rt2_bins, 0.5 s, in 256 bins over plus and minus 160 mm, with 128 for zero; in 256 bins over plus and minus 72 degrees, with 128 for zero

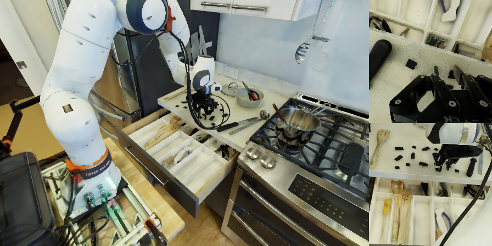R 594 -18 25, 1 0 -100, -27 96 0, 36. Camera -77 -525 638, 56 55 -62, 69 -72 -1

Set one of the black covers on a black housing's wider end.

0 136 143 127 128 128 114 149
